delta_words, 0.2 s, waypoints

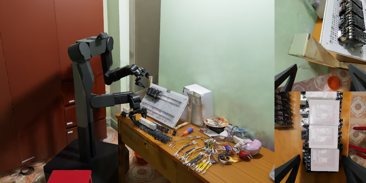R 18 848 1685, 21 93 -31, -82 0 -57, 79. L 86 669 2044, 73 62 -29, -61 39 -69, 99. Camera 874, 0 34 94, 100 0 0

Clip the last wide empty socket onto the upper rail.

R left 1 down 2 away 2 tipaway 0 close 24
